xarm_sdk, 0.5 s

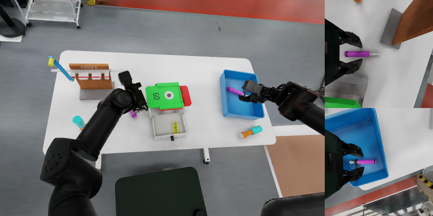R 549 -463 70, 54 -3 -84, 76 -43 49, 40. L 532 162 17, 25 7 -97, 29 -96 0, 47. Camera 176 188 850, 37 -21 -91, -16 -97 16
right.set_servo_cartesian([549.0, -463.3, 69.9, 149.7, -12.1, 67.4])
right.set_gripper_position(361)
left.set_servo_cartesian([532.4, 162.3, 17.2, 179.8, -15.2, 16.9])
left.set_gripper_position(423)

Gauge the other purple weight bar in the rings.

right.set_servo_cartesian([554.2, -464.0, 91.7, 148.9, -12.6, 67.6])
right.set_gripper_position(376)
left.set_servo_cartesian([532.8, 162.7, 16.3, 179.9, -15.2, 16.9])
left.set_gripper_position(432)
